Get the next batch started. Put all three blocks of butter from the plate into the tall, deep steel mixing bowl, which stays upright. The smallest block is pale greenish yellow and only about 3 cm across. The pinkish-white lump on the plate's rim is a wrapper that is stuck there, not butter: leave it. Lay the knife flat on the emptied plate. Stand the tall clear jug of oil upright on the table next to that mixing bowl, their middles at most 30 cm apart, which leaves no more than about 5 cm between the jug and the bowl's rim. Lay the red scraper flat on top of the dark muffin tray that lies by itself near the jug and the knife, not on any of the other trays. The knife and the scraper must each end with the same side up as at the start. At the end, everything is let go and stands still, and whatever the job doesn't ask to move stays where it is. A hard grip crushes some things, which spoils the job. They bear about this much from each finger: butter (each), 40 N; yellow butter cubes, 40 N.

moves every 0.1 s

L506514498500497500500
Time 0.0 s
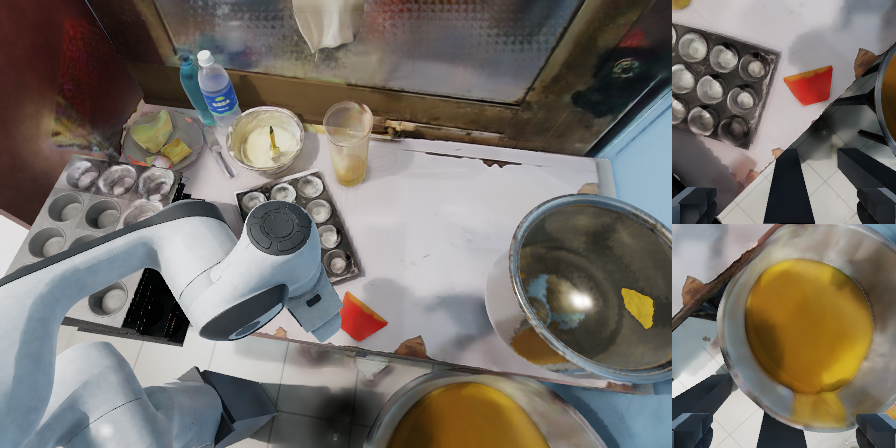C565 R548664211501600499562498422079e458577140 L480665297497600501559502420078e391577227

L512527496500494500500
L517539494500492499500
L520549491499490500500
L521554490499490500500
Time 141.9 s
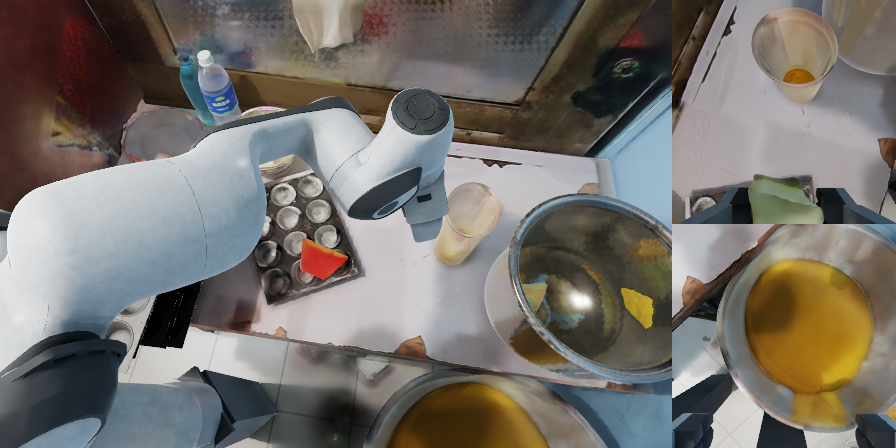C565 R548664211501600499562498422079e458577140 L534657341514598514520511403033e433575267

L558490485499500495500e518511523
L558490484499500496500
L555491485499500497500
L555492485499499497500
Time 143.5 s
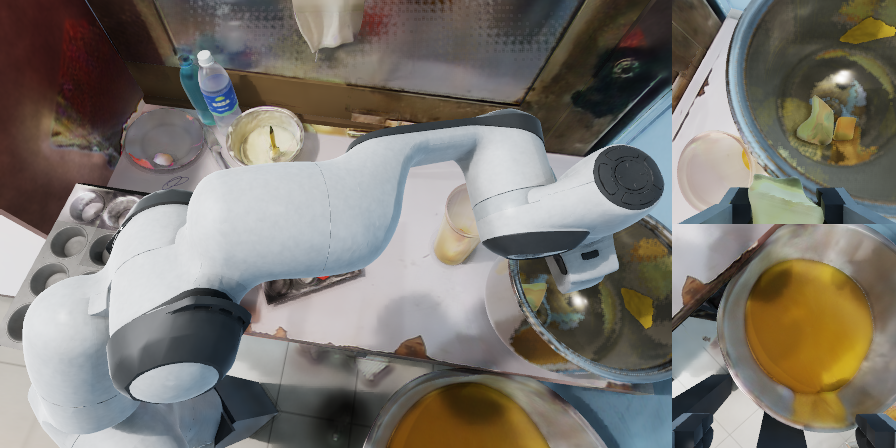C565 R548664211501600499562498422079e458577140 L585650317518596519525514404033e459591280

L556503477
L554504478
L544505484
L539505486
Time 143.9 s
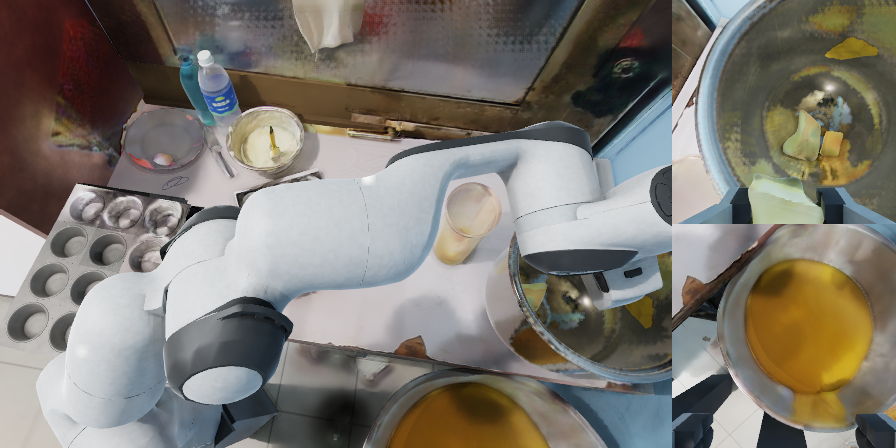C565 R548664211501600499562498422079e458577140 L596650311519596519525514404033e468599280

L534504488
L532503488
L530503488
L527503488
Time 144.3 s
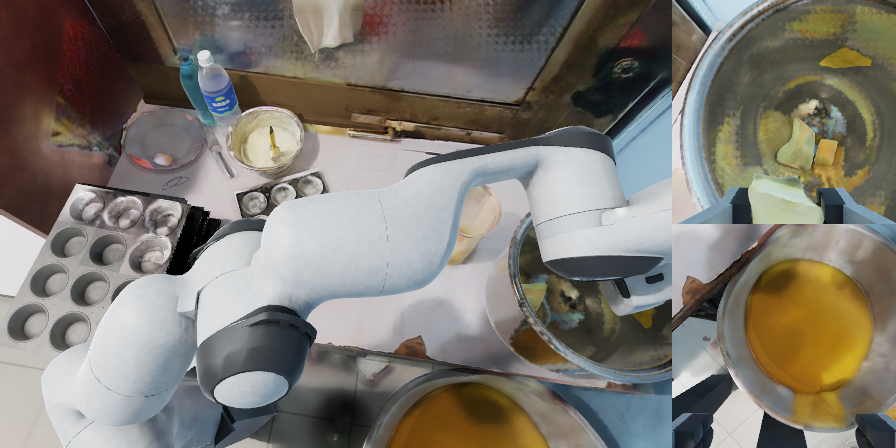C565 R548664211501600499562498422079e458577140 L602650309518597518525513404033e474604279

L524504489
L522504489
L520504489
L520504489
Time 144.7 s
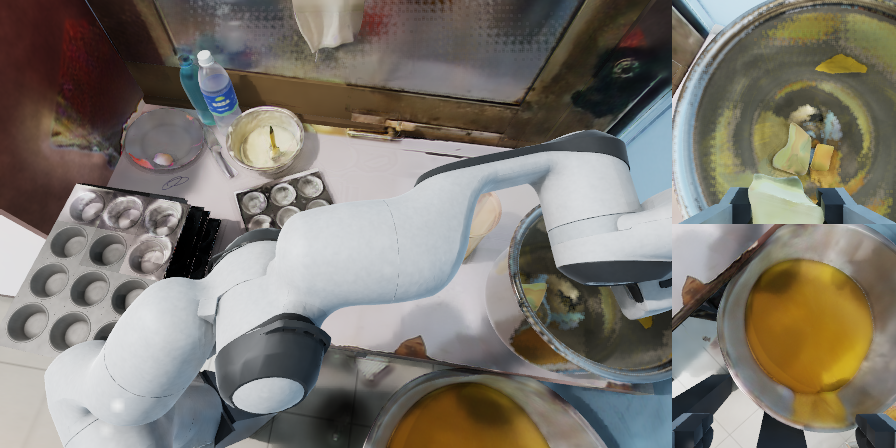C565 R548664211501600499562498422079e458577140 L606650308518597518525513404033e478608278

L519504489
L516504490
L513504491
L511504492
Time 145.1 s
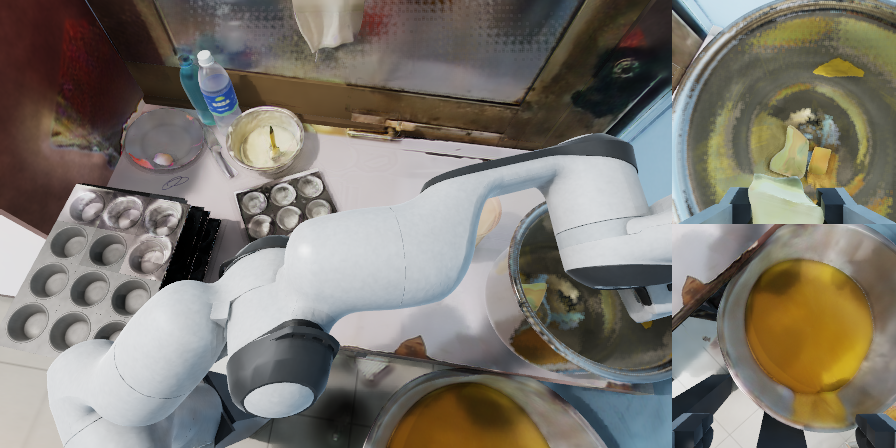C565 R548664211501600499562498422079e458577140 L608650307519597518526513404033e480611277

L509503493
L509503493
L509503492
L508503492
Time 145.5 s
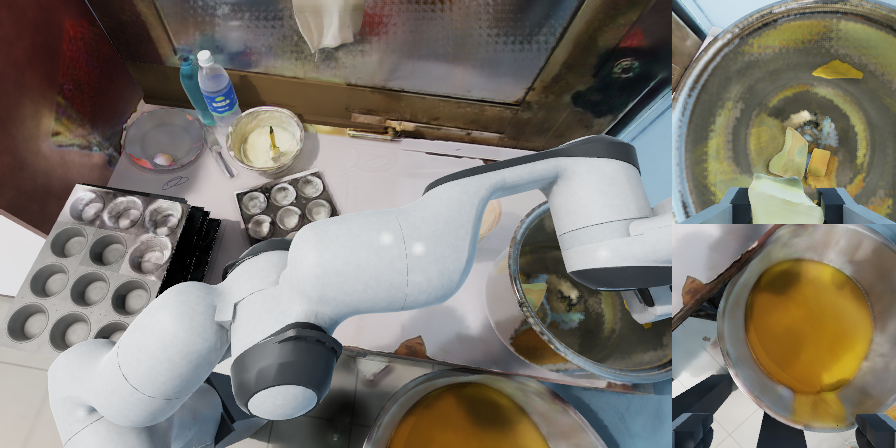C565 R548664211501600499562498422079e458577140 L609650306519597518526513404033e481612276

L506503494
L503501498
hold
L499499503
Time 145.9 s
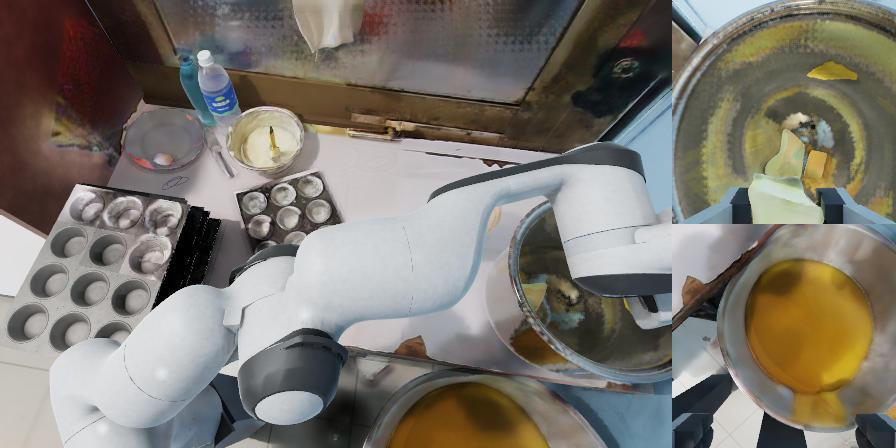C565 R548664211501600499562498422079e458577140 L610651305519597518524513404033e483614275

L498499502
hold
L499500498
L498500499
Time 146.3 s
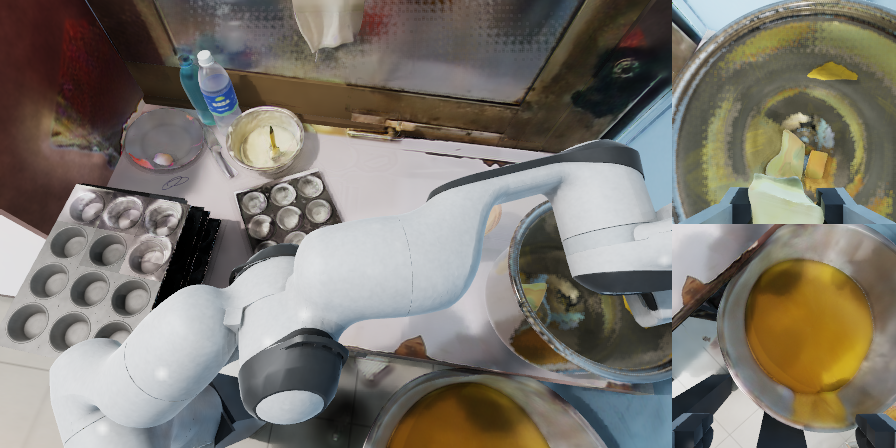C565 R548664211501600499562498422079e458577140 L610651306519597517524512404033e483614275

hold
hold
hold
hold
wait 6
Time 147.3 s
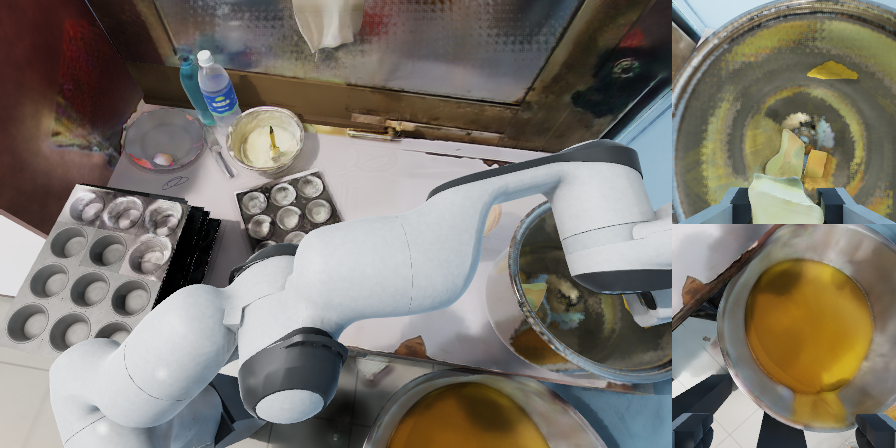C565 R548664211501600499562498422079e458577140 L610651306519597517524512404033e482614275

hold
hold
hold
hold
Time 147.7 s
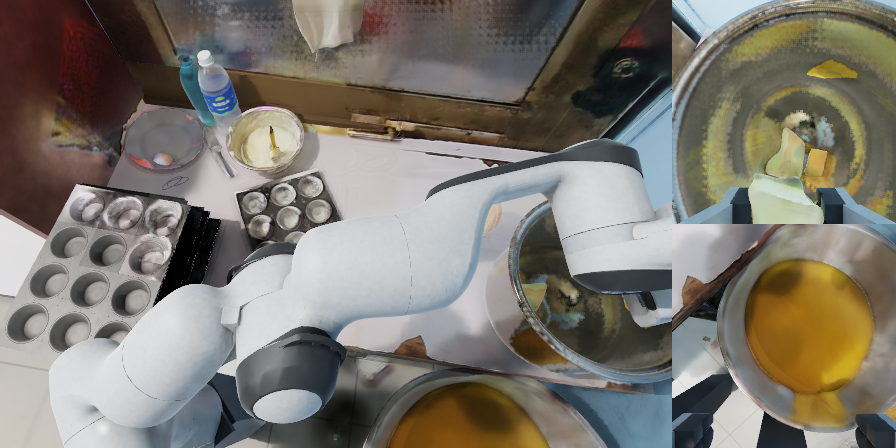C565 R548664211501600499562498422079e458577140 L610651306519597517523512404033e482613275

hold
hold
hold
L502514501501499501500
L503528502
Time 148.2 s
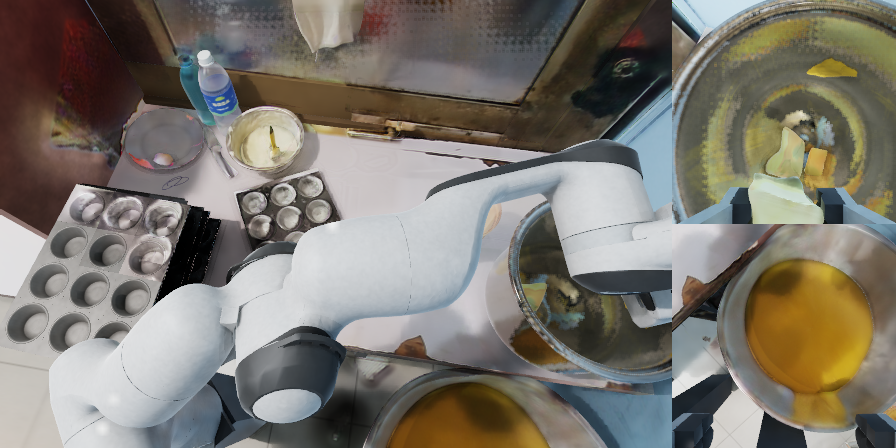C565 R548664211501600499562498422079e458577140 L609652305518597517523512403033e482613276

L504540503501499503500
L506549506502498503500
L507552507503498503500
L508552508503498503500
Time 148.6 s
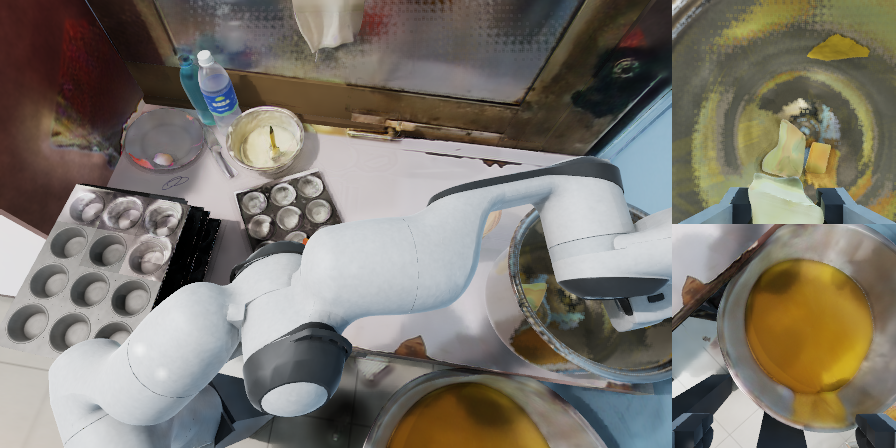C565 R548664211501600499562498422079e458577140 L609664306514598516522512403033e483616277

L509551507504497503500
L510549506505497503500
L511548505505497503500
L512547505505497502500
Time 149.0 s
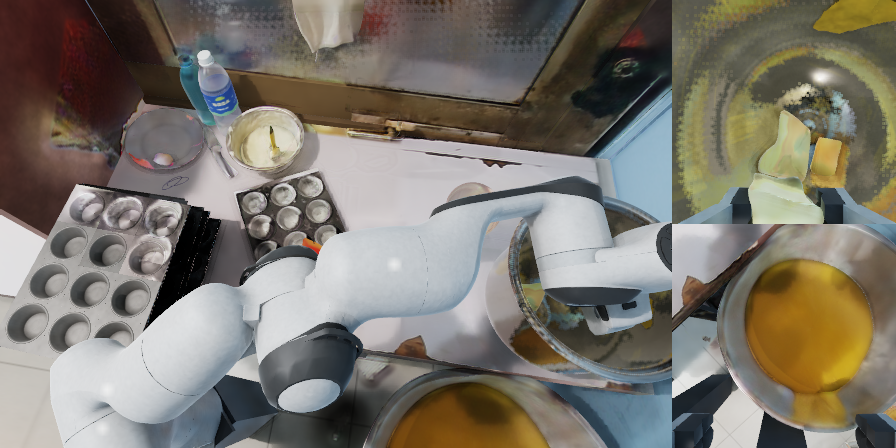C565 R548664211501600499562498422079e458577140 L609679307509598517521514403033e486622277

L513547506504497502500
L513547507504497501500
L512547508503499502500
L511545508502500502500
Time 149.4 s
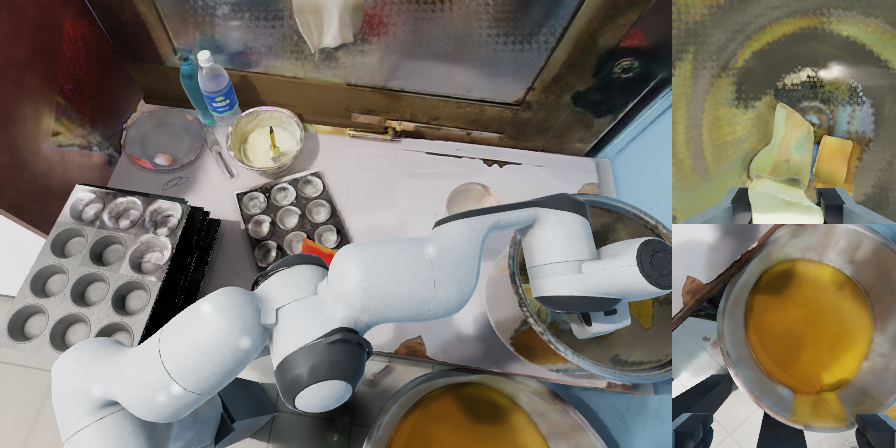C565 R548664211501600499562498422079e458577140 L609691307506598517521515403033e488628277

L510534507
L505528507502505503500
L501523507501509505500
L499519506501510506500
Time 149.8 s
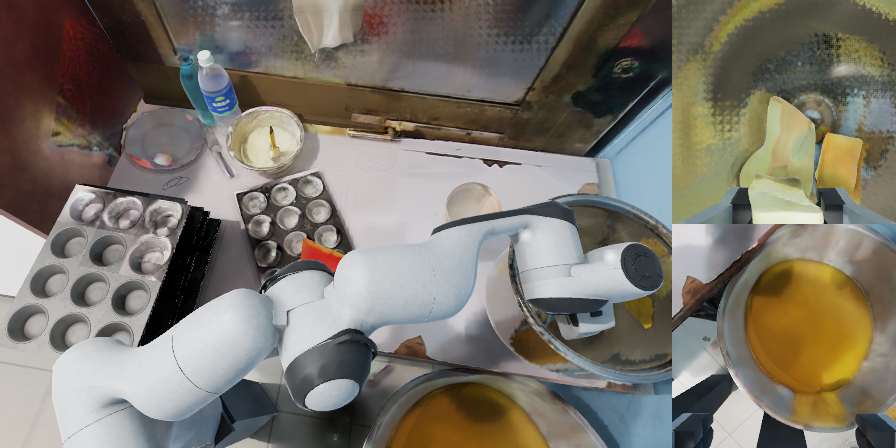C565 R548664211501600499562498422079e458577140 L608701308502599514517514402033e490635277

L498517506500509506500
L498514504500508506500
L498512503499508506500
L498511502499508505500
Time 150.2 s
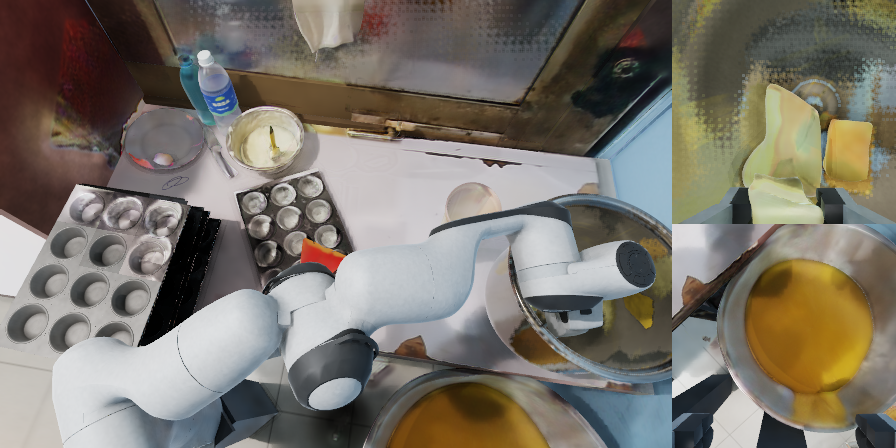C565 R548664211501600499562498422079e458577140 L606704309498599513508514401033e491637277

L498510501499508505500
L498511500498507505500
L497510500498507505500
L499509500498505504500
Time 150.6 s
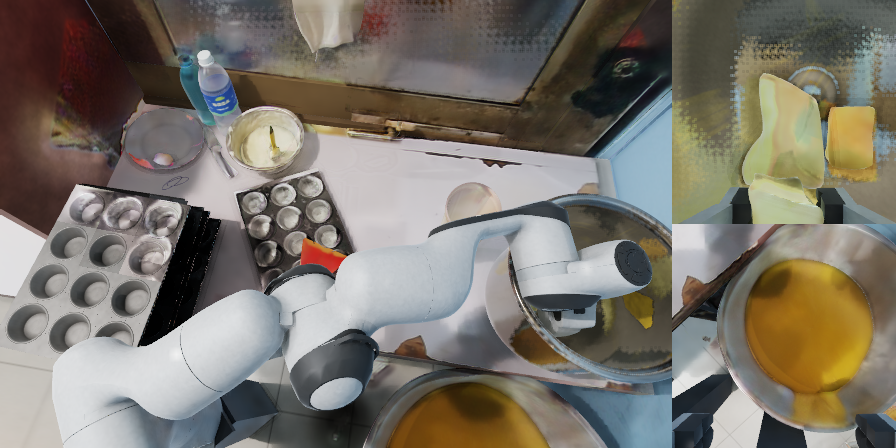C565 R548664211501600499562498422079e458577140 L605706309495599513501513401033e491639277

L501507500499503502500
L503505500
L504504499
L504503500
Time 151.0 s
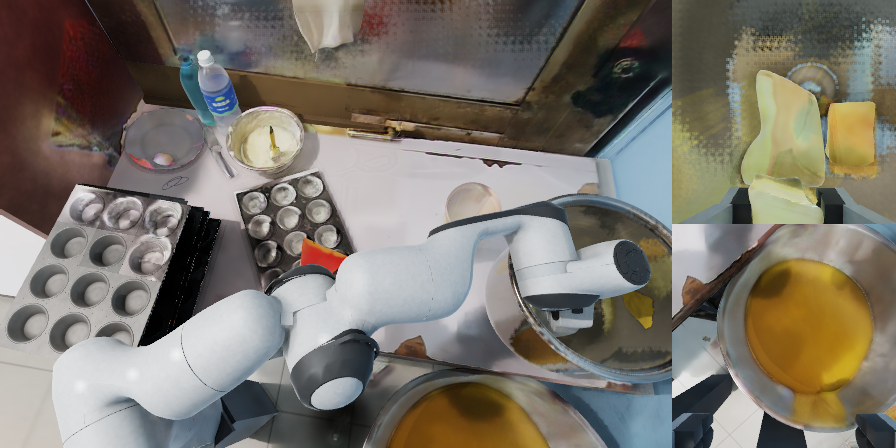C565 R548664211501600499562498422079e458577140 L604707309493599512498512401032e491640277

L504504500
L504502501
L505498503
L505493506
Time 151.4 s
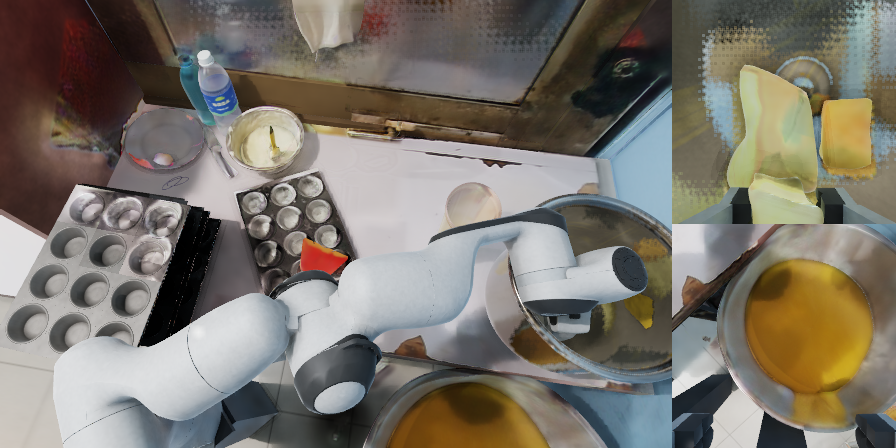C565 R548664211501600499562498422079e458577140 L604710308492599511497511401032e492642276

L504489508
L503490507
L501494504
L500498501
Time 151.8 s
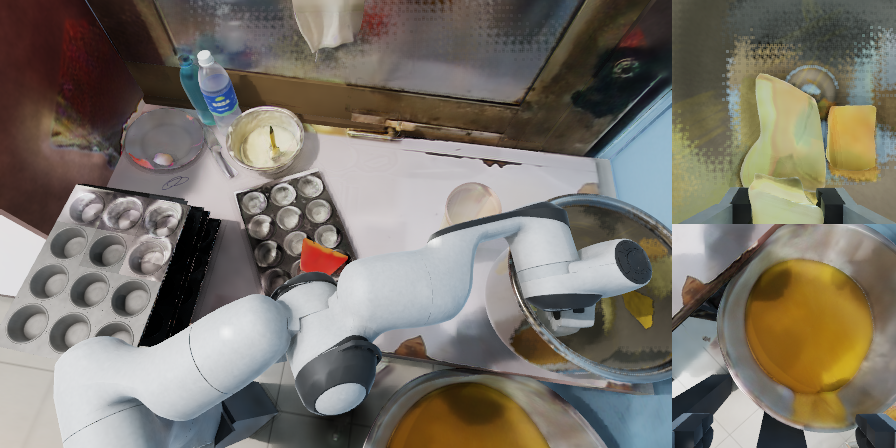C565 R548664211501600499562498422079e458577140 L605707310493599512498511401032e492643276

hold
L499502498
L499501499
hold
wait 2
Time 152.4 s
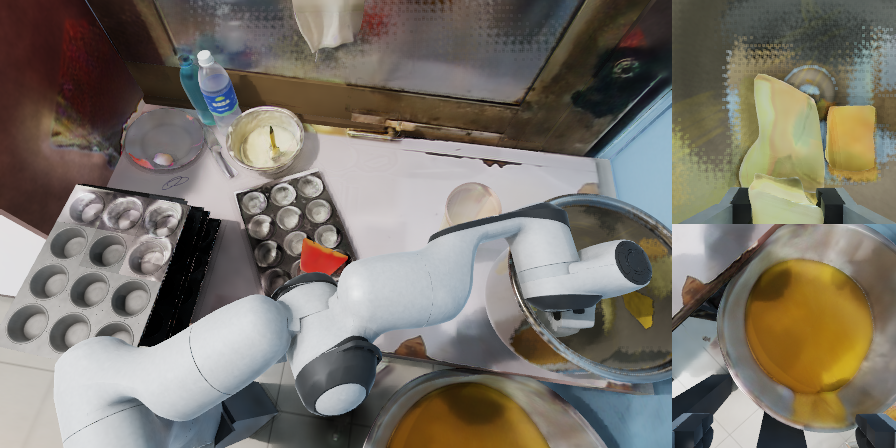C565 R548664211501600499562498422079e458577140 L605708309493599511498511401032e492643276

L499500500500500500518
L499500500500500500518
L499500500500500500513
hold
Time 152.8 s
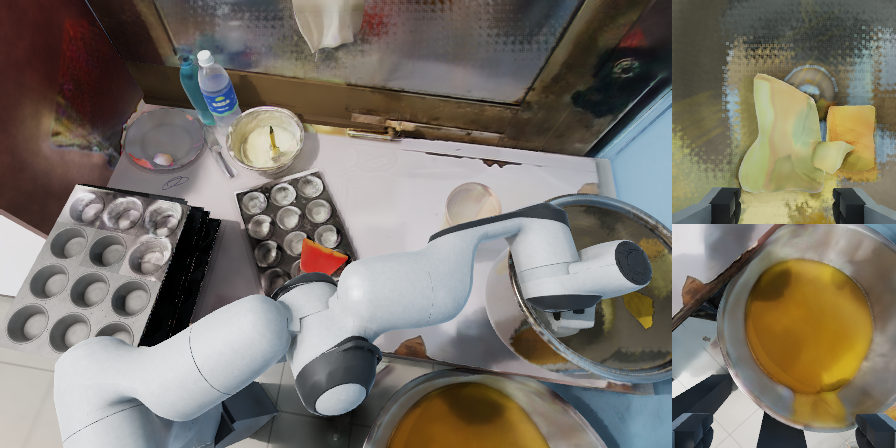C565 R548664211501600499562498422079e458577140 L605708309493599511498511401051e492643276

hold
hold
hold
hold
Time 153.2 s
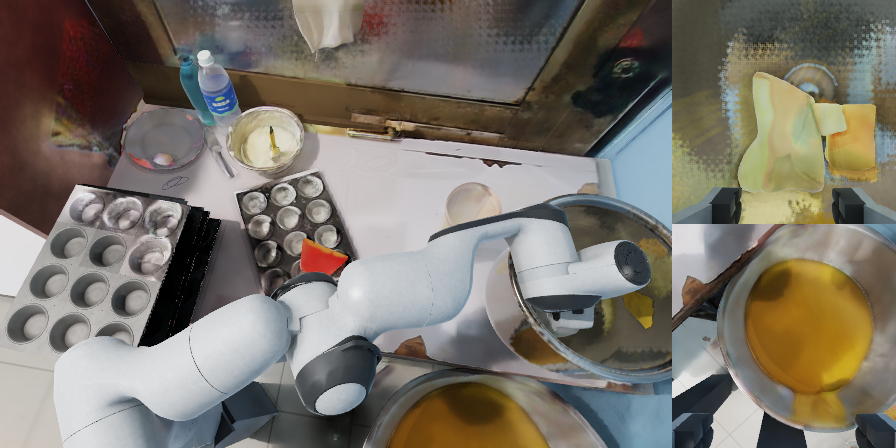C565 R548664211501600499562498422079e458577140 L605708309493599511498511401051e492643276

L508492500503493495500
L515485499505487491500
L520473497507481487500
L521463496508479486500
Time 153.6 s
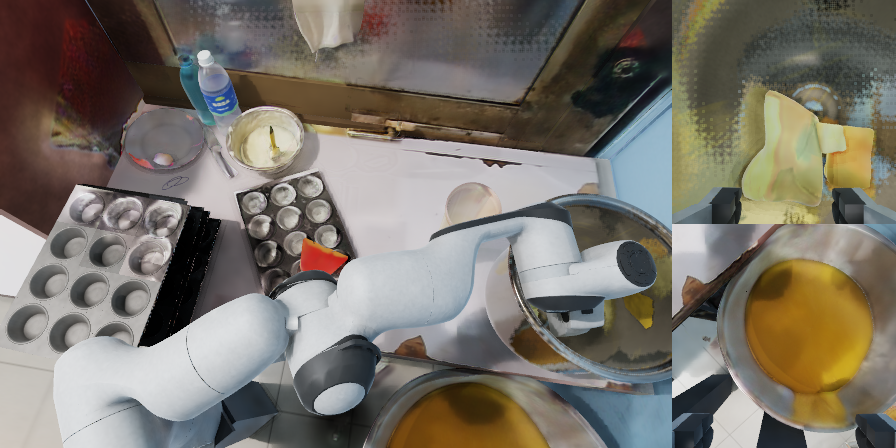C565 R548664211501600499562498422079e458577140 L608705309499599513507513401051e492642276

L514448496507484488500
L506437496506489491500
L499429495504494493500
L494426495502496494500
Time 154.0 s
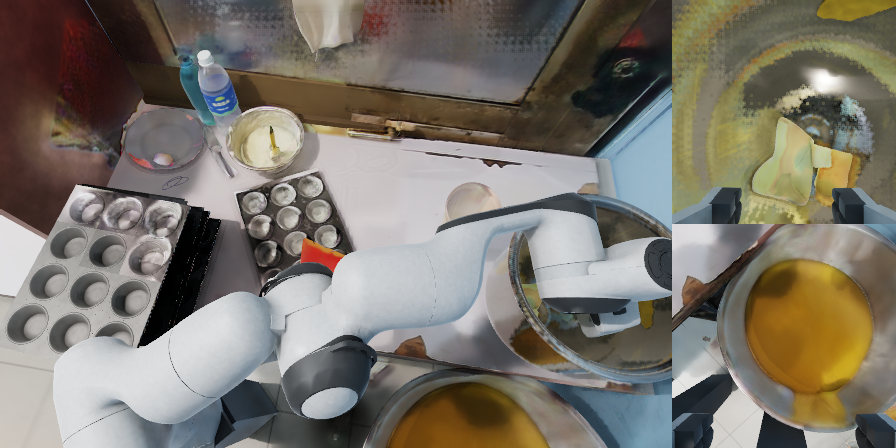C565 R548664211501600499562498422079e458577140 L613685308510598519521517404051e489630275

L490427495500497493500
L488429494498498493500
L475439502497498494500
L464447511496499495500
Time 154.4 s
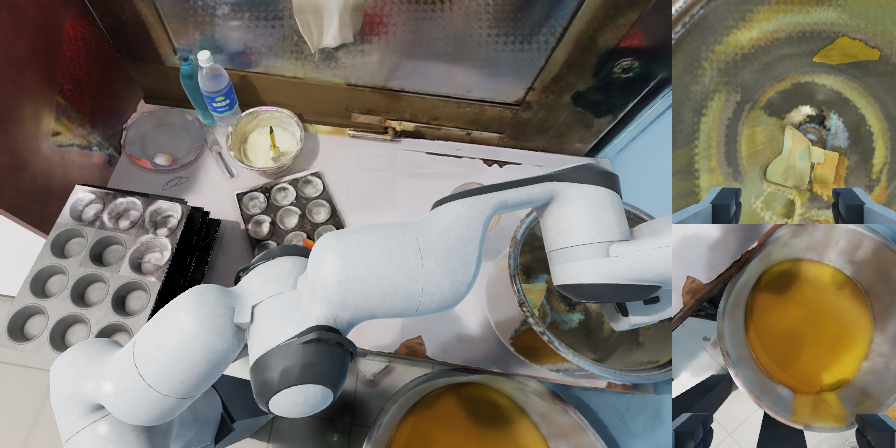C565 R548664211501600499562498422079e458577140 L610663308517597519522515404051e482616277

L456467520497498497500
L452483525497498498500
L452495526
L453502524
